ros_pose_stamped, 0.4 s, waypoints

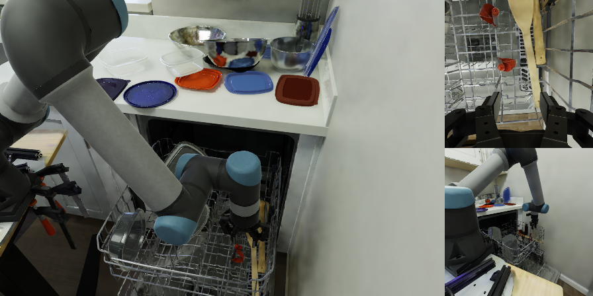R 650 -96 -196, 5 -2 -100, 95 -30 5, 45. Camera 564 -537 521, 4 76 -65, 100 -6 -1
pose: {position: {x: 0.6502, y: -0.0962, z: -0.1959}, orientation: {x: 0.808, y: 0.589, z: 0.013, w: 0.020}}
gripper: {position: 0.0452}

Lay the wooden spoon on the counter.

pose: {position: {x: 0.6488, y: -0.1084, z: -0.2253}, orientation: {x: 0.795, y: 0.606, z: 0.011, w: 0.032}}
gripper: {position: 0.0453}
